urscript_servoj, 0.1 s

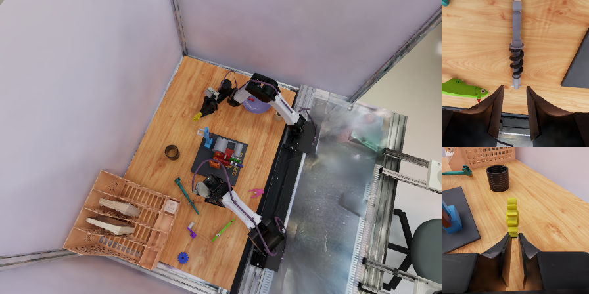R joints -8 138 70 74 -71 5, 511 -219 59, 46 89 2, 89 -46 0, 12. L joints -28 96 66 -53 -8 -31, 254 174 63, 16 7 -98, 7 -100 -6, 31. Camera 214 303 1349, 10 -28 -95, -94 -34 0
servoj([-0.1481, 2.4156, 1.2270, 1.2927, -1.2437, 0.0881]) # right
rq_move(220) # right
servoj([-0.4956, 1.6679, 1.1456, -0.9252, -0.1460, -0.5475]) # left
rq_move(162) # left

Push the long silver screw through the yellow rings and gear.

rq_move(255) # right
servoj([-0.4350, 1.7519, 1.2136, -1.0141, -0.0057, -0.4937]) # left
